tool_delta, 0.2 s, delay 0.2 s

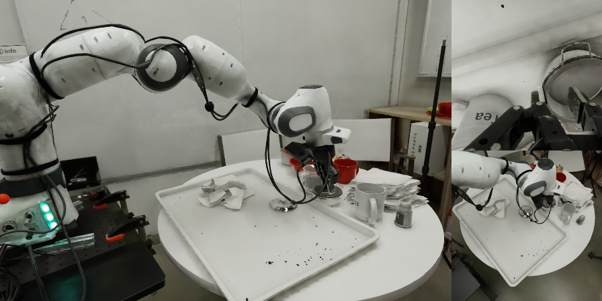R 311 415 849, 19 98 4, -17 -1 99, 31. Camera 485, -2 29 96, 100 7 0

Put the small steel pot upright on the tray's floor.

R496492505500501503499
